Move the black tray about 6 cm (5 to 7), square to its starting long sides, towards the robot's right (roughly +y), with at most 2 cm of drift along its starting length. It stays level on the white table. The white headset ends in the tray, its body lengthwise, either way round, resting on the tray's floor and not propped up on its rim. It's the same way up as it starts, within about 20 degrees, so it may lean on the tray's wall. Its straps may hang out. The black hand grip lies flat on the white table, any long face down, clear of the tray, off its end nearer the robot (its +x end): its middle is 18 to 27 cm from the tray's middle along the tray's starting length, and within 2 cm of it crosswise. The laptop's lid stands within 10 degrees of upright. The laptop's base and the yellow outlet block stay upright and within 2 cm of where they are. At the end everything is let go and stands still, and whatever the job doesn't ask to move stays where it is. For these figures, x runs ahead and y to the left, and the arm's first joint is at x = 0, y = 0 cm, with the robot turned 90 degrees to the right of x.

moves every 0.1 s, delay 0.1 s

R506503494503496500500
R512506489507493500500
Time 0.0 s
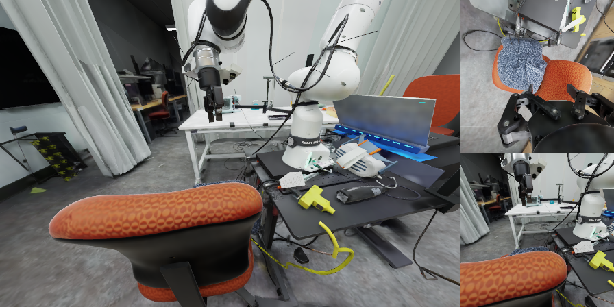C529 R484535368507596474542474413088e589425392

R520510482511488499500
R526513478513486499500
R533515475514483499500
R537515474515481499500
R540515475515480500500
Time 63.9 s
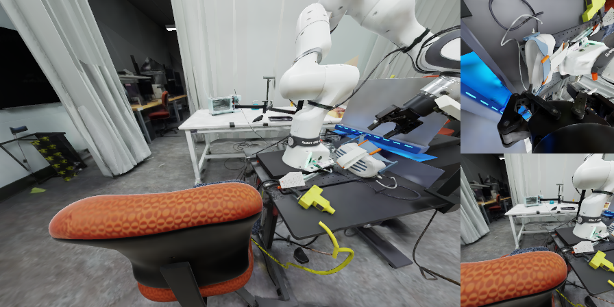C529 R653559382458586529411455505088e601439426

R491505496501505508500
R491502495500504507500
R491500496499504506500
R491497496499503505500
R490497496499503505500
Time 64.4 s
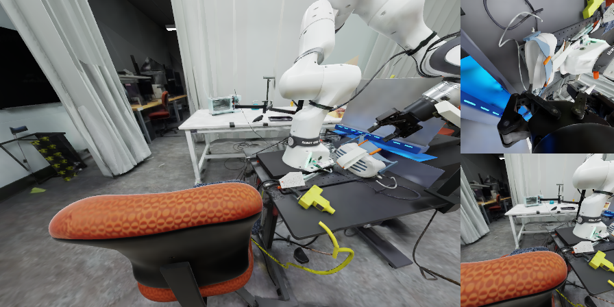C529 R653562382457584532412452506088e605439423

R489497496499502505500
R489497496499502505500
R490497497499502504500
R492497499500502503500
R493498500501501503500
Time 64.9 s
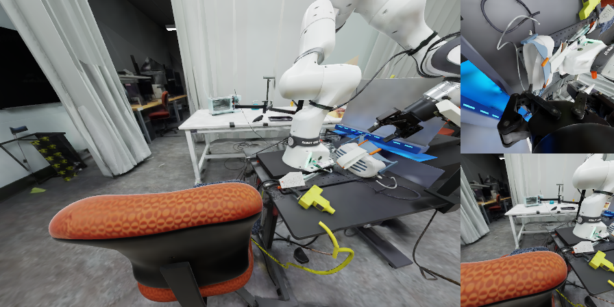C529 R652561381455584531414450508088e605439422

R495498501
R497499501
hold
hold
hold
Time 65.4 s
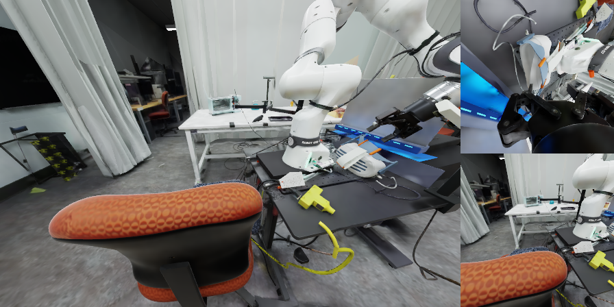C529 R651561381453582533415448509088e606438421

hold
R500511497500501500500
R500523495
R502529496
R505532499
R504529502500501497500
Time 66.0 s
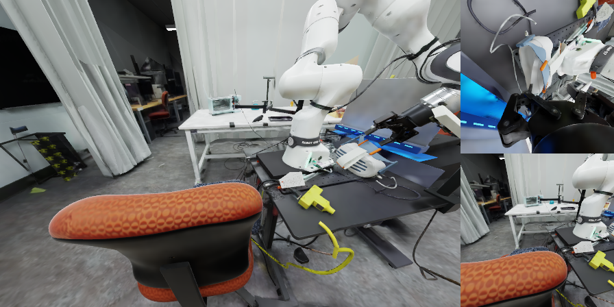C529 R649566380451581533416446509088e609439420

R501525504500500496500
R498522503499500496500
R495521501499500497500
R493521500499500497500
R492521499499500497500
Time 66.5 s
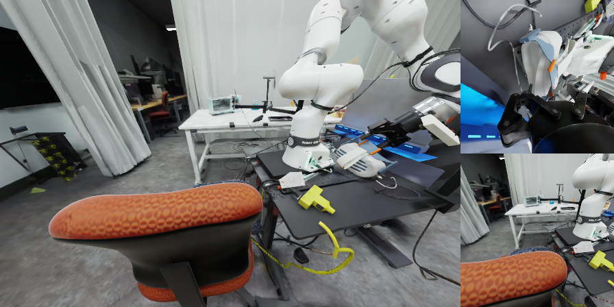C529 R649572383452581534416446510088e612441420

R491519498499500497500
R489518497499500497500
R489518497498500497500
R490518497498500497500
R492516496498499497500
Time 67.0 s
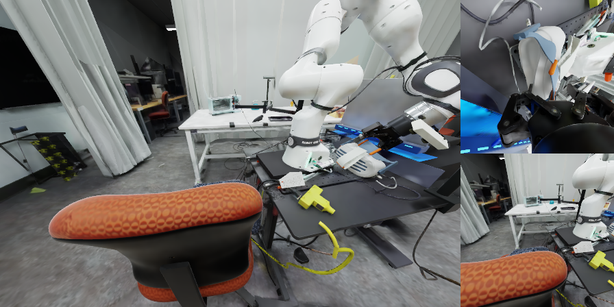C529 R646576385452581535416446510088e612441421

R494515496498499497500
R495516496498499497500
R495516495498499497500
R494517495498499497500
R495518494498500497500
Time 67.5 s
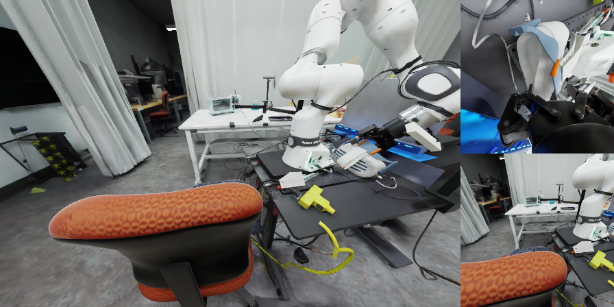C529 R645578387452581535416446509088e612442422

R496515493498500497500
R497513491498500497500
R498511491498500497500
R498510491498500497500
R498509491498500497500
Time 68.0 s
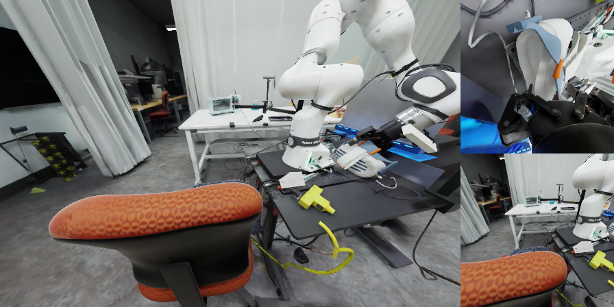C529 R644580388452581534416446509088e612443423

R498509491499500497500
R497508492
R498505494
R499503497
hold
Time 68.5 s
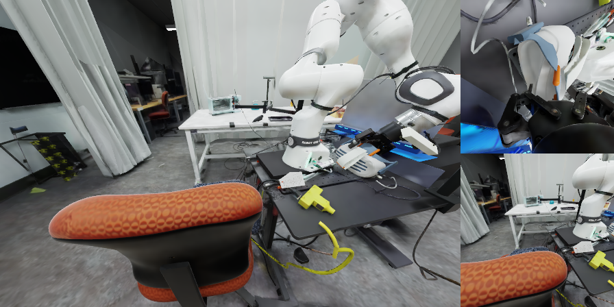C529 R643582385454582534415448510088e613444424

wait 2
R501499501
R501499501
R501499501
R501499501
R501499501
R501499501
R501499501
R501499501500500500460
R501499501500500500460
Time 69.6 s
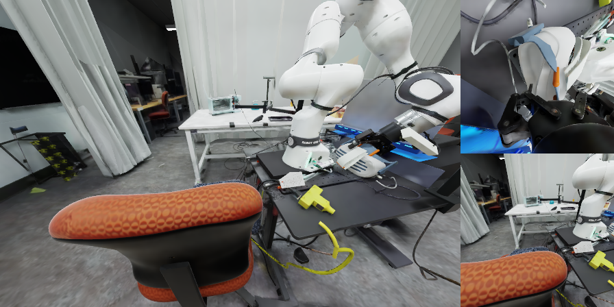C529 R643583385454582533415449510086e613444424

R501499501500500500460
R501499501500500500460
R501499501500500500460
R501499501500500500460
hold
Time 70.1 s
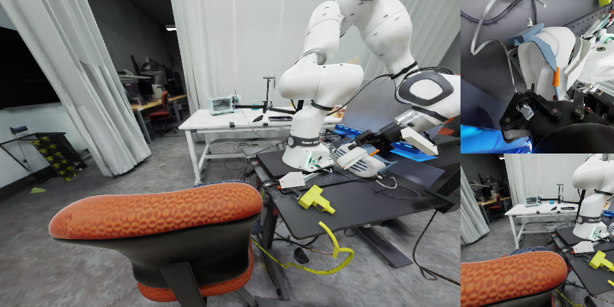C529 R643583385454582533415449510078e613444424

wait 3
R501493502
R501488504
R501480506499502500490
R500473508499503501490
R497464512499504501490
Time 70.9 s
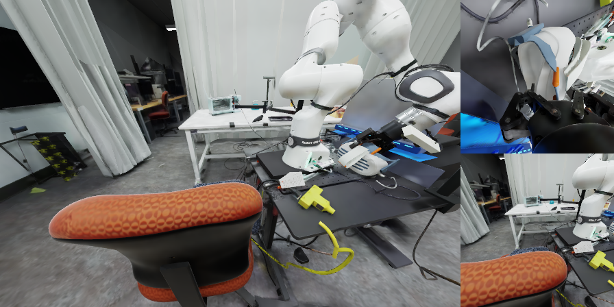C529 R646580386456584532414451510078e610443425

R494459516500504502490
R494451521500505502490
R496446525499506502490
R498438529498506502490
R501432531497506501490
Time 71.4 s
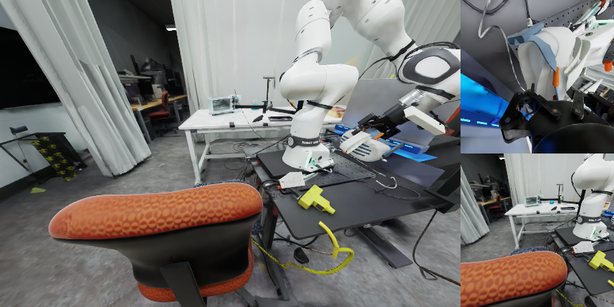C529 R648565393459584535414452515078e596438426

R503428532496506501490
R507425532494506500490
R509423533493506499490
R511423535493506498490
R511422538493506497490
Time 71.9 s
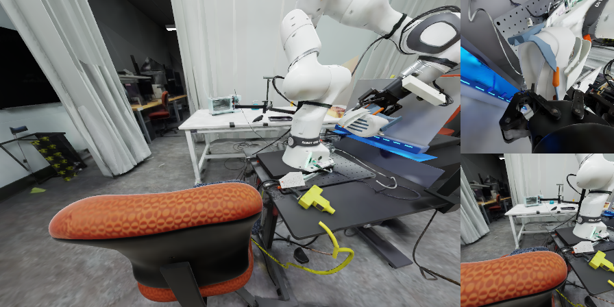C529 R650542406462584538416451524078e579439432

R511422541494507497490
R511422544494507496490
R510422546495507496490
R509422548495507496490
R508421549496507496490
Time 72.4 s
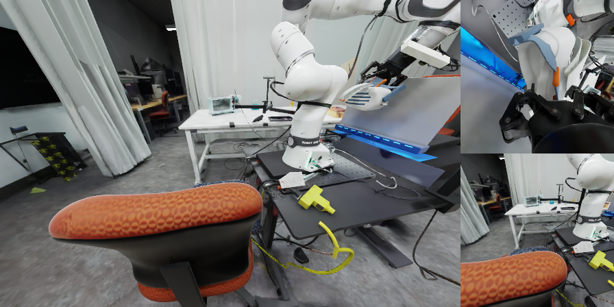C529 R655517419468587537417455534078e569444437

R504441537497505497490
R503441538497505498490
R502439541497505498490
R503430548497506497490
R503423553496506496490
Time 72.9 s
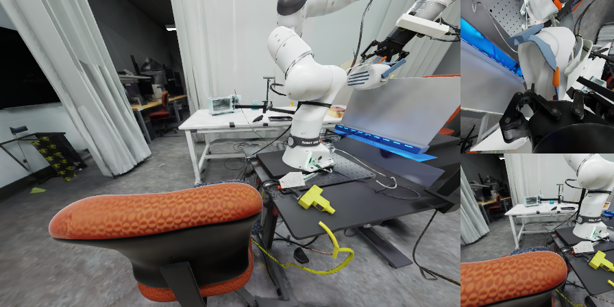C529 R659498431474589537420459543078e566446439

R499440542496504497490
R498441543496504497490
R497440546496505498490
R498433552496507497490
R498427556495507497490
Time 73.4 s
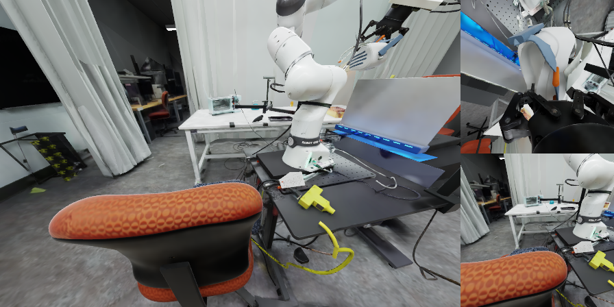C529 R663478444482591536423464552078e566446439

R495444544496504498490
R494444545496505498490
R493443548496506498490
R492438556496507497490
R490435561495508496490
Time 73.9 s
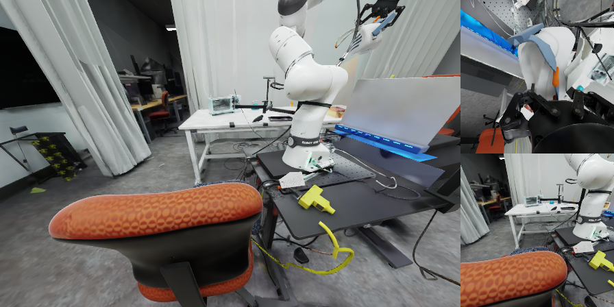C529 R666459459491593535428470562078e568445438

R487443561495508496490
R484452559494507497490
R484469544495504499490
R485482531496500500490
R487492520497498501490
